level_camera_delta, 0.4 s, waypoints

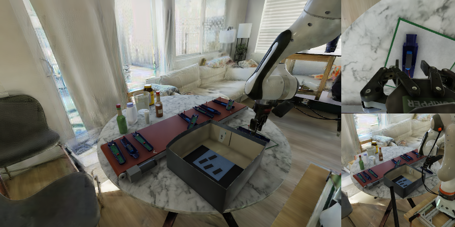R 433 470 672, 0 100 1, -79 0 -62, 59. Camera 510, -1 46 89, 100 3 0

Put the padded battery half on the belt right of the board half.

R498519502500500500501
